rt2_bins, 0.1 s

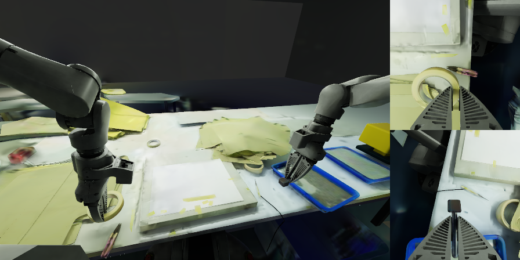R 226 -360 94, -9 24 -97, 93 36 0, 12. L 71 309 98, -2 17 -99, -98 -18 -1, 15. Base. Camera -243 23 553, 89 -1 -46, -1 -100 0

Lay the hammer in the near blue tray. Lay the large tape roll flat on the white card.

0 129 123 129 128 128 119 255 134 119 129 128 128 119 255 128 128 128
